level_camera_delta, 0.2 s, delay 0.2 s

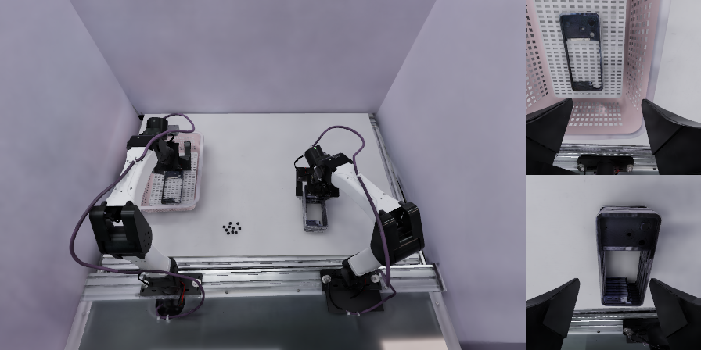R 189 851 434, 0 96 29, 100 1 -3, 92. L -309 798 510, -1 90 43, 100 -2 7, 91. Camera 961, 0 85 52, 100 -1 0

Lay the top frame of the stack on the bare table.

R504503497497500499500 L494490500501500503500
